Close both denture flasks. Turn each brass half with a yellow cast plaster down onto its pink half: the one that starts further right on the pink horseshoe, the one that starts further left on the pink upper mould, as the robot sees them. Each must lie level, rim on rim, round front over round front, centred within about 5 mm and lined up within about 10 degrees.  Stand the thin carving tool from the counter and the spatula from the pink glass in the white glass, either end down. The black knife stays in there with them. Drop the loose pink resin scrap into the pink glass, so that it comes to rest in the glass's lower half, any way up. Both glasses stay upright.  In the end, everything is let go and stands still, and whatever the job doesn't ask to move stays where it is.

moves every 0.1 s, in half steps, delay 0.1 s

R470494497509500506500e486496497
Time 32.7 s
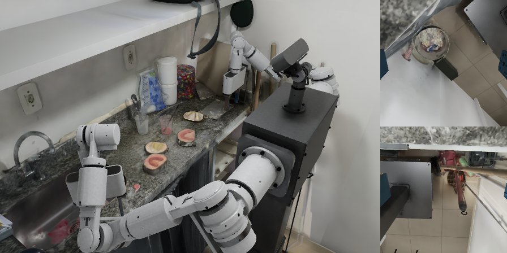C534 R546697593497600499557502582094e598657604 L426703420506600496597495523094e433666375

R395476485528500527500e450482484
R318442461545498552500e419466470
R285402426548492567500e403450458
R309386403540484567500e412448454
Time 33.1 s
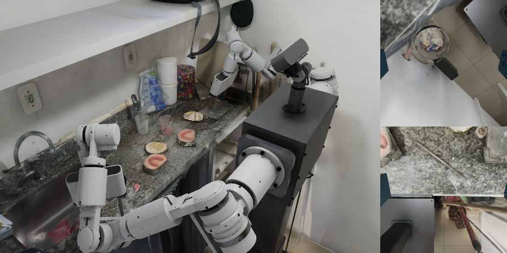C534 R519688587471593522557498582094e589653600 L426703420506600495597495523094e433666375

R377408419526484547500e444460468
R453462462510492519500e477484486
R492492492
hold
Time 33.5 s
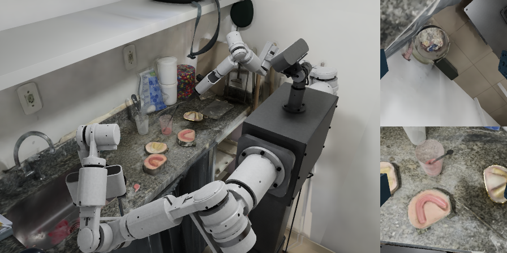C534 R497673575444576532551501586094e578645594 L426703420506600496597495523094e433666375

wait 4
L503502507502502499500e500500500
L508504529510508494500e501502502
L514508555519516490500e503504505
L516508578528522486500e503504507
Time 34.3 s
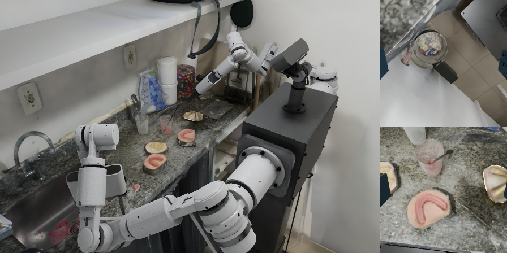C534 R497673575444576533551500586094e578645594 L426703425508600501598492518094e433666375

L521504602537526484500e504506509
L522496616543528485500e504506511
L518488625548526487500e504506511
L511476628552524488500e505508512
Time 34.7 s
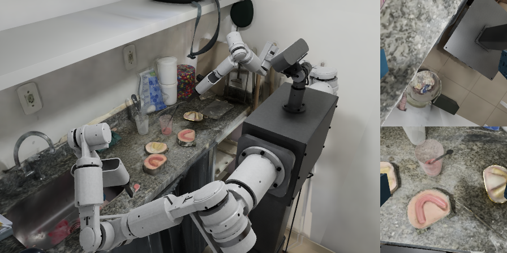C534 R497673575444576533551500586094e578645594 L430703448522594526598480493094e434667377

L502466630555522493500e505508514
L493458624556518499500e505508512
L483450615553512500500e505508512
L475450599549506503500e504506511
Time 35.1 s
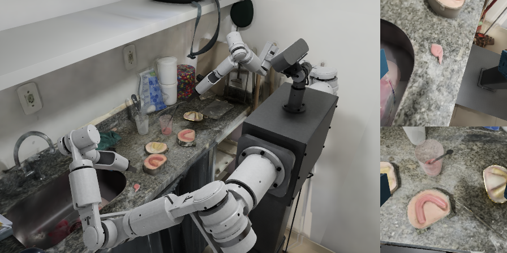C534 R497673575444576533551500586094e578645594 L430695475532575558594484469094e435669379

L470454583542502506500e504506507
L470460565534500506500e504504507
L473470545526498504500e503504505
L484482523516498504500e501504502
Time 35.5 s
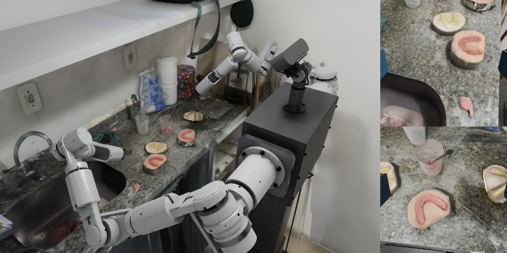C534 R497673575444576533551500586094e578645594 L424686492530557577593498464094e436670381

L494494509e501502502
hold
hold
hold
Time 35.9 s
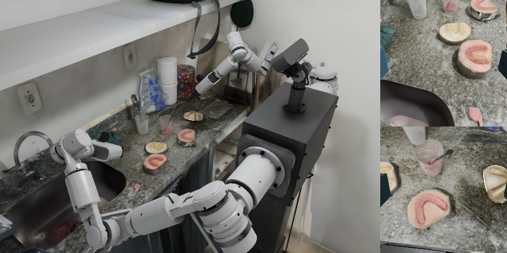C534 R497673575444576533551500586094e578645594 L423684494529553580594501465094e436671381

hold
R500500500500500500460
R500500500500500500460
R500500500500500500460
R500500500500500500471
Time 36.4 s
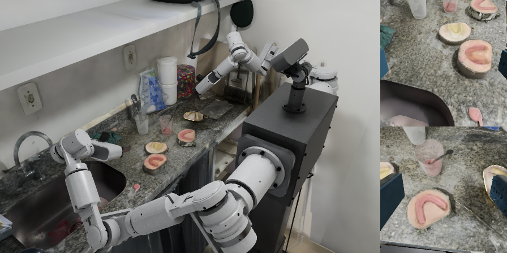C534 R497673575444576533551500586064e578645594 L423684494529553580594501465094e436671381

R500500500500500500485
R500500500500500500495
hold
hold
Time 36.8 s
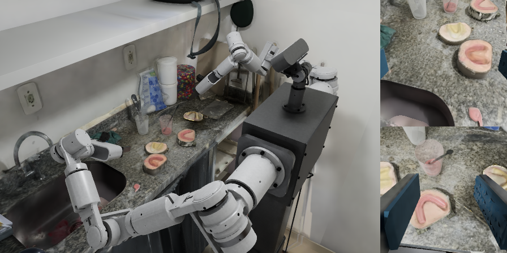C534 R497673575444576533551500586044e578645594 L423684494529553580594501465094e436671381

hold
R500502500498502500500e500502500
R500506502491508502500e500506500
R501510504483514504500e504514501
R503518507476522505500e504522501
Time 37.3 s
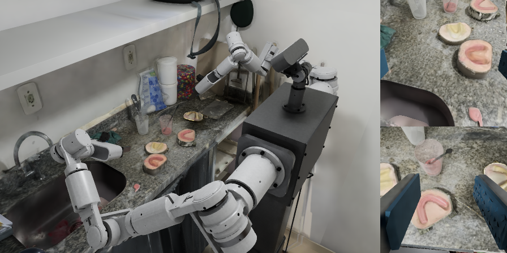C534 R497674575445577532554505584043e578647594 L423684494529553580594501465094e436671381

R504522509470530505500e504526499
R505526512464536504500e506532499
R509532514460540505500e510536500
R511536515457546506500e514540501
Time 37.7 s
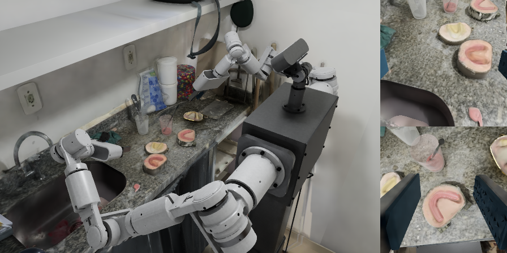C534 R498678577448582525571526565043e579652594 L423684494529553580594501465094e436671381

R512540519453552505500e516544500
R514542520452554503500e517544498
R517544523450556503500e519546498
R521546524451558501500e523546497
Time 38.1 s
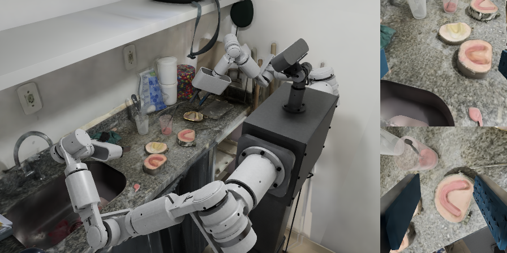C534 R500686581452587514587545519043e583661594 L423684494529553580594501465094e436671381

R523550524451562499500e524546495
R525550524451562499500e526544496
R527548525453560497500e526542496
R527546525456558496500e524538493
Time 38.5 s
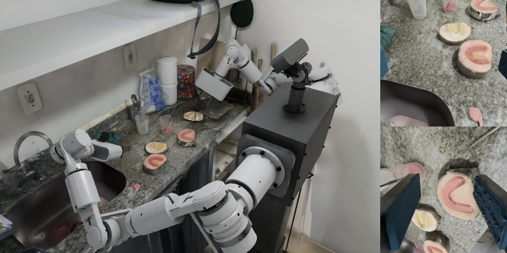C534 R505696587456590502582541461043e588671593 L423684494529553580594501465094e436671381

R529544523460556495500e524536493
R529542523463554493500e524532495
R528538521466548494500e524528495
R527534517471542493500e522526495
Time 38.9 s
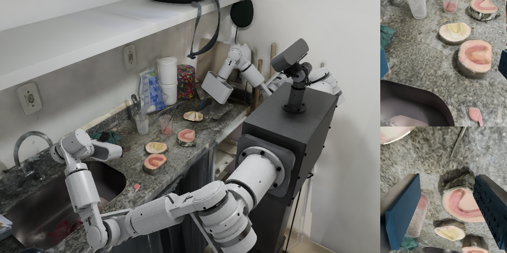C534 R511705592458591493558521421043e593678592 L423684494529553580594501465094e436671381

R523528516475536494500e517520496
R518524512481530495500e515516495
R512518509486520497500e511512496
R509510504492510498500e507506497
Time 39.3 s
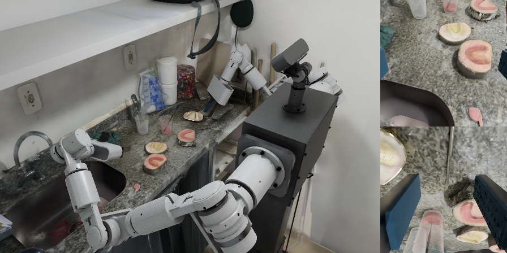C534 R515711595459591488536504407043e597682591 L423684494529553580594501465094e436671381

R504504501e502502499
hold
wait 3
R488540497498500500500e503518488
R473618492496498499500e512548466
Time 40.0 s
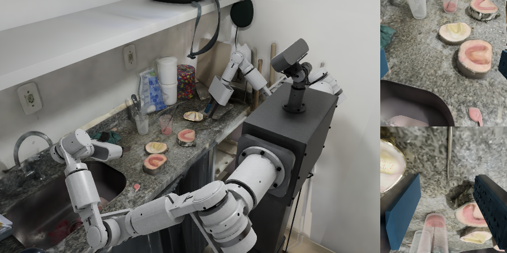C534 R516713596459590487533501406043e598684590 L423684494529553580594501465094e436671381

R477634486e517554461
R494570490e511528480
R501514496
hold
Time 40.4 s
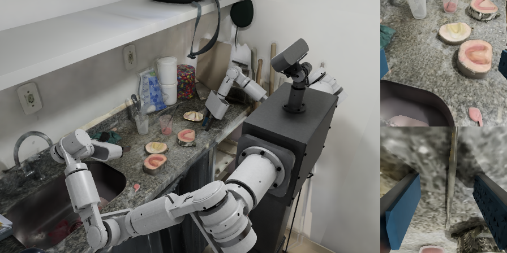C534 R513732595460590485534499406043e600691585 L423684494529553580594501465094e436671381

hold
hold
R500502500500498500460
R500500500500498500460
R500500500500500500468
